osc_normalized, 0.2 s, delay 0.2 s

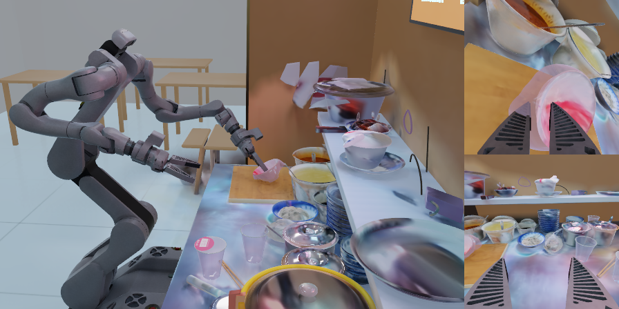R 343 -244 216, 93 3 -36, 2 -100 -4, 119. L 592 196 53, 62 -43 -65, 1 -83 56, 37. Camera 656 -1757 849, -11 93 -34, 99 11 0

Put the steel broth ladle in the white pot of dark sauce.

[0.000, 0.000, 0.000, 0.000, 0.000, 0.000, -0.98, -0.184, 0.114, 0.165, 0.002, -0.005, 0.004, 0.30]
